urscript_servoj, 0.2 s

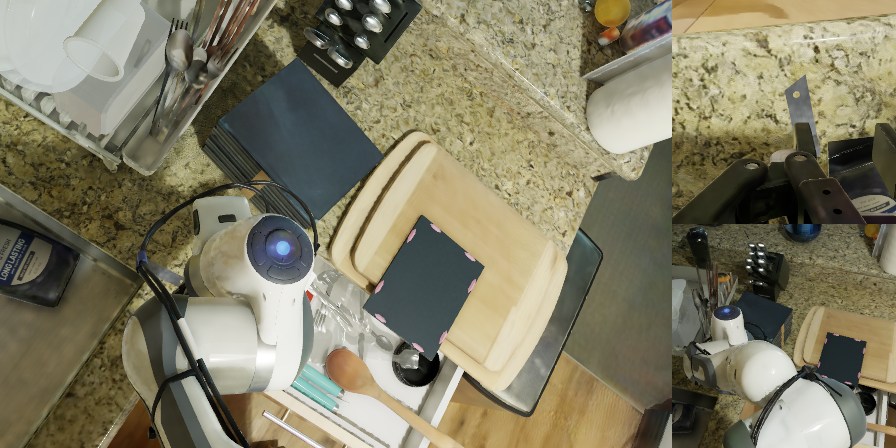R joints 11 5 0 -132 10 137 -53, 504 118 95, -3 11 -99, -82 57 9, 37. Camera 425 240 1000, 19 -35 -92, 3 -93 36
servoj([0.1976, 0.0912, -0.0061, -2.3094, 0.1825, 2.3889, -0.9237])
rq_move(149)

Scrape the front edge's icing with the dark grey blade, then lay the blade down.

servoj([0.2683, 0.1203, 0.0004, -2.2633, 0.0367, 2.3864, -0.9310])
